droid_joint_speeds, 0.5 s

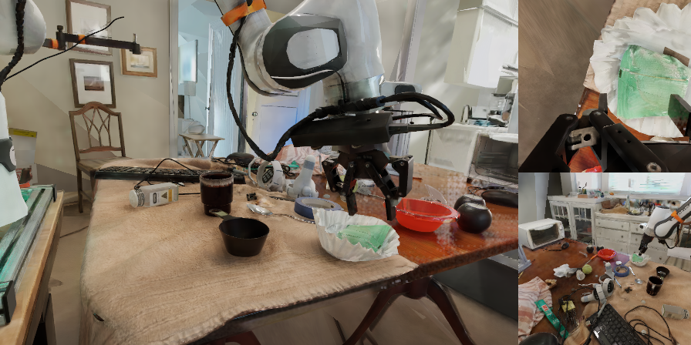R joints -56 33 26 -115 -24 161 -35, 590 -321 80, 27 -9 -96, -33 93 -18, 62. Camera 199 -655 243, 46 86 -22, 89 -45 6

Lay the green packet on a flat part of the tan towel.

[0.01, 0.00, -0.01, 0.00, 0.01, 0.00, -0.01, 0.30]
